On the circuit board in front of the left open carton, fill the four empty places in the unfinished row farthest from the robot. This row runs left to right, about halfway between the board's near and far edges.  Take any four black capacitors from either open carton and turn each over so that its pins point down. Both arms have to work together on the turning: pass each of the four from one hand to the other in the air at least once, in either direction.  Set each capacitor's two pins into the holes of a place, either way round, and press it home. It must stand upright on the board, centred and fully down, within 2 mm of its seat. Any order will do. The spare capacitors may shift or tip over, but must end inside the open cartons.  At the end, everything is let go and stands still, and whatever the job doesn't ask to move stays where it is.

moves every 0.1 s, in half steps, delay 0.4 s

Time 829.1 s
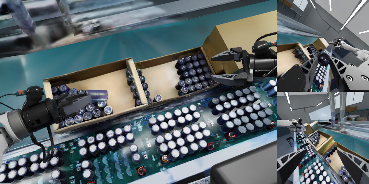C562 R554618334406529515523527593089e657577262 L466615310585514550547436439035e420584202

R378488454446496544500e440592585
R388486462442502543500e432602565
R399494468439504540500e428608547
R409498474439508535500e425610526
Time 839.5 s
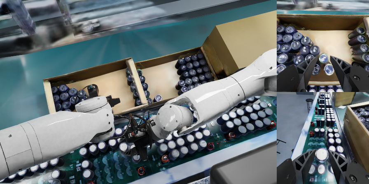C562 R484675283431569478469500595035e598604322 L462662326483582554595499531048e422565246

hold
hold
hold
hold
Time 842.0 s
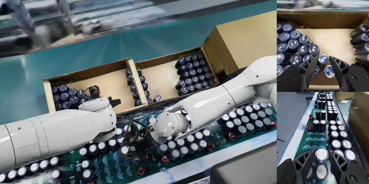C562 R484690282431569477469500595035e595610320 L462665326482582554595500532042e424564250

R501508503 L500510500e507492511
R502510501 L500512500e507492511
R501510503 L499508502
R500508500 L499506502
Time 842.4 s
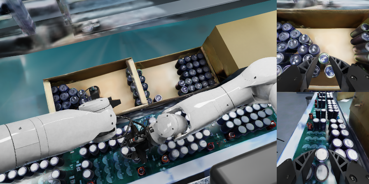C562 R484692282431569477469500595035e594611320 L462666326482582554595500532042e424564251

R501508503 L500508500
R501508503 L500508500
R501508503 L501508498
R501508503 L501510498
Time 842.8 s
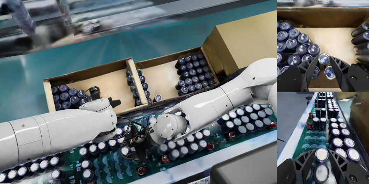C562 R484694282431569477469500595035e594612319 L462667326482582554595500532042e425563252

R501508503 L502510501e507494511
R501508503 L500508500e509492512
R501510503 L500506500
R501510503 L499506502
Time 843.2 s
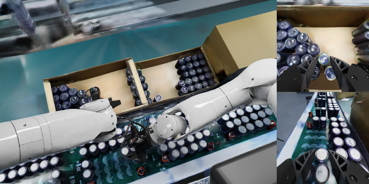C562 R484695282431569477469500595035e594612319 L461669327482582554595500532042e425564253

R501508503 L500508500
R501508503 L500508500
R501508503 L500506500
R503506503
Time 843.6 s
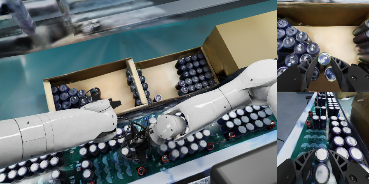C562 R484696282431569477469500595035e593613319 L461670327482582554595500532042e426563255

R504506501
R504508501
R503508503
R503506503
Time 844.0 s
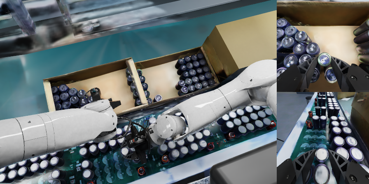C562 R483696282431569477469500595035e593613319 L461671327482582554595500532042e426563255

R504506501
R504506501
R503508503500502500514 L500500500500500500460
R503506503500502500512 L500500500500500500460
R504506501500500500510 L500500500500500500466
R504504501 L500500500500500500466
R504504501 L500500500500500500466
R503504503
R513456505496502505500 L502474494
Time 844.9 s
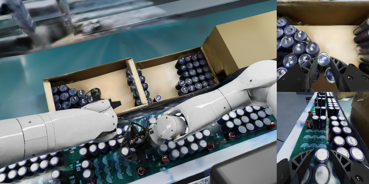C562 R483697282430568477469500595045e594613319 L461671327482582554595500532035e426564255

R523408508492504512500 L503446491
R521384512489506519506 L505428493
R519384511490506522506 L504426495
R519392513490506522500 L504430495505500493490
R515392516487506523500 L506432496505500487490
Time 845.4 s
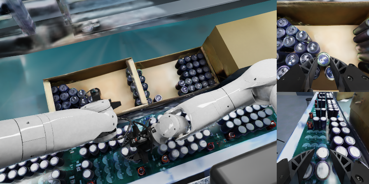C562 R486692282429566476470501595046e597611319 L462669326482583553595501531035e426562253

R509426516491504518500 L503452497505500487490
R501456515495504513500 L504470501507500487490
R498468512493504513500 L503482497505500485490
R498466512493504514500 L503484497504500482490
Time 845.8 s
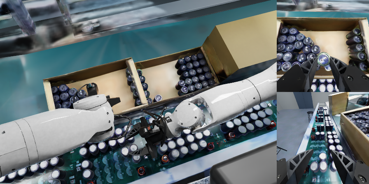C562 R490670284420554474473506596051e612604318 L463656323484583553595498531035e423558244

R499470515493504514500 L501484496505500480490
R497472514493504514500 L501484496506500479490
R496474518493504514500 L503484499506500477490
R496474518490504516500 L503484499507500475490
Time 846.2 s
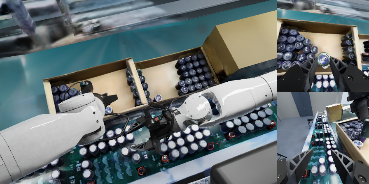C562 R491661287414544474475508597051e618601316 L464650323493583556594487530035e420560233

R494476521490504517500 L498486499508498473490
R494478521491504518500 L500486500508498471490
R496478524492506516500 L500488500508500471490
R496476522490506516500 L501488498509500469490
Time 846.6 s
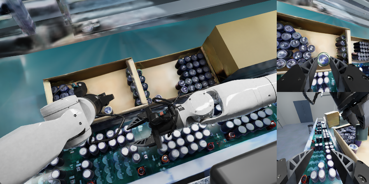C562 R491656289409534474476511596051e621602314 L465648322507581558592472528035e418566222

R494476521490506517500 L499488497507498469490
R494478521491504518500 L498488499506498470490
R494478521491504518500 L500488500508500471490
R493476521490506517500 L501490496506500470490
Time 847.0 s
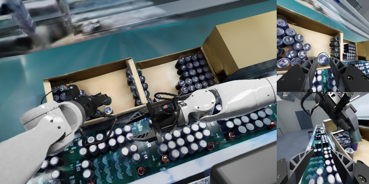C562 R490651293405521475478516596051e623603313 L466646321524575562584452525035e418575211

R493476519490504517500 L500494494506500470490
R495476520491504518500 L501492496506500470490
R494476521491506518500 L501494496504500470490
R493476519491504518500 L501494496504500470490
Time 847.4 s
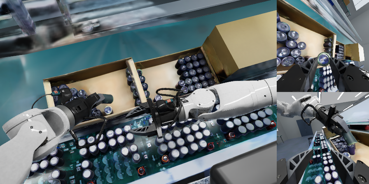C562 R489647298403507477479520596051e623605312 L467643321540565565572434522035e420583203

R493476519491504518500 L502494494506500470490
R494476521490506517500 L502494494506500470490
R495476520490504517500 L503494492504500472490
R493476519491504518500 L503494492504502472490
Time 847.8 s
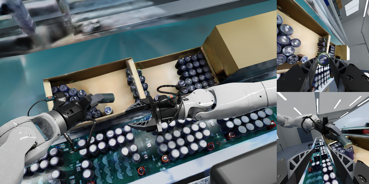C562 R489643301402493480479525595051e622608311 L467641320553551567556419518035e421586199

R493476521491506518500 L505492493506502472490
R495476520491504518500 L505494493503502473490
R496484511496502511500 L503498497502500484490
R495482515493504513500 L505494493502500482490
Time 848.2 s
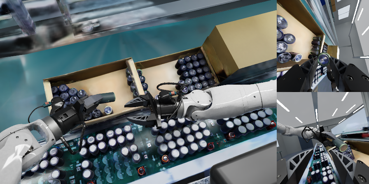C562 R488639305403480485479529593051e620612311 L468639319563535569537408513035e421586199

R494472521489506519500 L508482490506502470490
R495470526487508525500 L508480484506502466490
R494468528486508527500 L514480479503504467490
R494468528486508527500 L514476479504504465490
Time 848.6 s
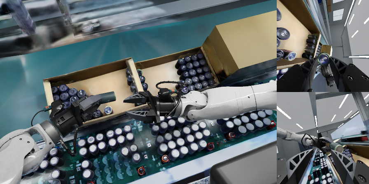C562 R487636308405470488479532592051e618615310 L469637318569522570521403510035e420583204

R494466530485508529500e474550472 L514474479506504464490
R494480517491504518500e485538478 L508490488503502480490
R497492509496502505500 L506506496
R501494504
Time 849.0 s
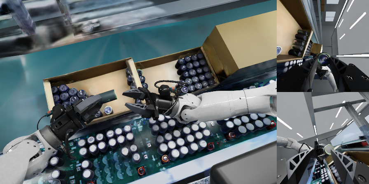C562 R487630314411454497477538590051e614620308 L471631315572500569496400504035e418578210

R501494503
R501494504
R501494504
R499494502
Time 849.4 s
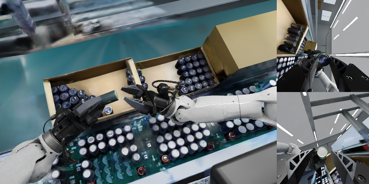C562 R486627316416446501475541588051e611626305 L472629313573490568484401502035e417577216

hold
hold
hold
hold
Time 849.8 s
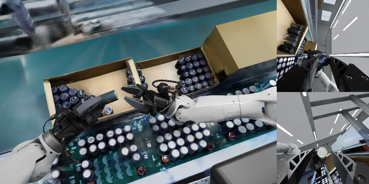C562 R486627316416446502475541588051e611626306 L472629313573490568484401502035e417577216

R489494500498502499500
R478488501496502499500
R484490497
R485498495e491516488
R479502494496500499500e488520487
R474502495
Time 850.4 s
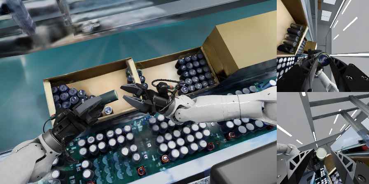C562 R485626317416446503477541588051e611626306 L472629313573490568484401502035e417577216

R474504491
R486506493500498500460
R495506496500498500460
R498504499500500500463
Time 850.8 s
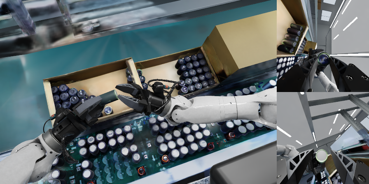C562 R481625317416446504477543587051e609628305 L472629313573490568484401502035e417577216

R499504497500500500466
R499504497498500499466
R499504497499500497466
R499504497 L501500498500500500518
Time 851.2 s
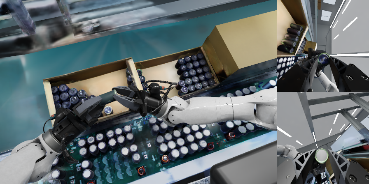C562 R478625316416446504476543587035e606629305 L472629313573490568484401502035e417577216

R499504497 L501500498500500500518
L500500500500500500516
hold
hold
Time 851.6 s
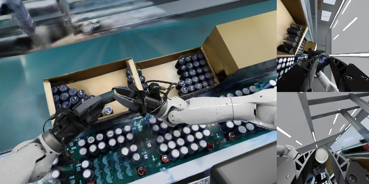C562 R478625316416446505477543587035e606629305 L472629313572489568484401502036e417577216

hold
hold
R511496504 L489502496
R523496508 L479504493
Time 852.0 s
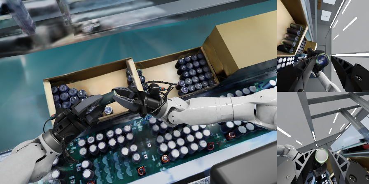C562 R478625315416446504477544587035e606629305 L472628313572489568484401501052e417577215

R519504500504498495490e525500490 L475504493
R510514491508496488490e524496494 L479504494501500503500
R505518487510496484490 L482508498502504511500
R501520485510496483490 L482510502503506516500
R499520480510494484490 L485510507503508520500
R499522480510494484490 L488512509505510523500
